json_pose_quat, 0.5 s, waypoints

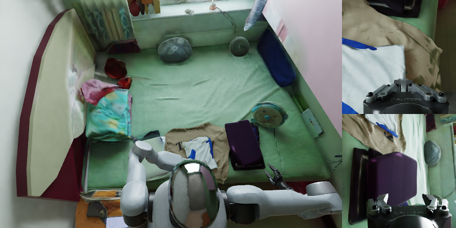R 235 -590 205, 88 26 -41, 42 0 91, 75. L 268 -197 46, 11 -49 -87, -97 -23 0, 9. Camera -23 49 1462, 49 1 -87, -2 -100 -2
{"right": {"position": [0.235, -0.590, 0.205], "rotation": [0.299, 0.540, 0.642, 0.455], "gripper": 0.075}, "left": {"position": [0.268, -0.197, 0.046], "rotation": [0.161, 0.758, -0.599, 0.202], "gripper": 0.009}}

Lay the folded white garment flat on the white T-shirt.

{"left": {"position": [0.363, -0.167, 0.206], "rotation": [0.161, 0.758, -0.598, 0.204], "gripper": 0.000}}
